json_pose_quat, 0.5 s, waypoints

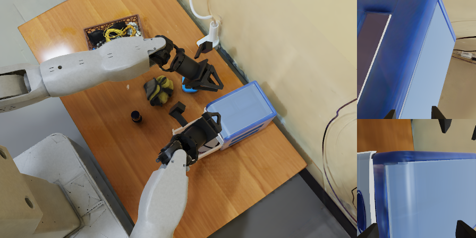R 595 -85 188, 76 23 -60, 64 -13 76, 56. L 674 -9 190, 46 -74 -49, 26 -42 87, 25. Camera 376 -255 1089, 15 25 -96, 82 -58 -2
{"right": {"position": [0.595, -0.085, 0.188], "rotation": [0.205, 0.640, 0.626, 0.395], "gripper": 0.056}, "left": {"position": [0.674, -0.009, 0.190], "rotation": [0.486, 0.829, 0.237, 0.140], "gripper": 0.025}}

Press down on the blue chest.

{"right": {"position": [0.595, -0.082, 0.190], "rotation": [0.205, 0.639, 0.627, 0.395], "gripper": 0.058}, "left": {"position": [0.671, -0.010, 0.186], "rotation": [0.479, 0.835, 0.232, 0.141], "gripper": 0.026}}
